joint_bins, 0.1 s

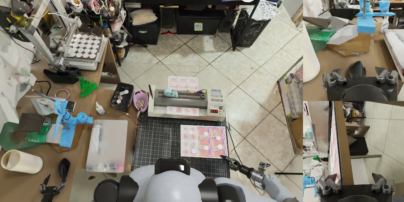R joints -93 21 4 69 100 -29 -73, 236 -371 -36, 51 81 -29, -15 -24 -96, 88. L joints 150 -69 -83 -102 -57 -14 37, 100 589 102, 86 6 -51, 8 -100 0, 85. Camera -16 42 1273, 45 3 -89, 2 -100 -2

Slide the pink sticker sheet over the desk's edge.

130 128 127 123 125 126 123 246 128 128 128 128 128 128 128 244
